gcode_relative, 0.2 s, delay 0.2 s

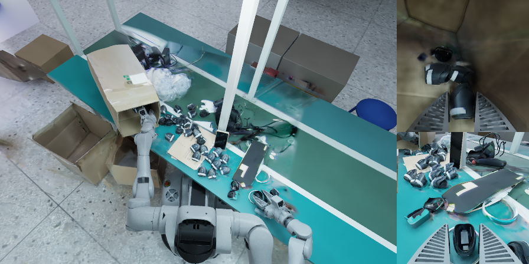R 239 -342 52, 69 40 -60, 49 -87 -1, 55. L 767 388 46, 80 26 -55, 42 -89 19, 48. Camera -160 -4 1347, 52 2 -85, 6 -100 2

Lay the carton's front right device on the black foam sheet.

T1 G91 G1 X-12.9 Y-8.4 Z12.4 A0.0 B0.0 C0.0 S57.6
T2 G91 G1 X-10.4 Y1.6 Z6.3 A0.0 B0.0 C0.0 S44.5
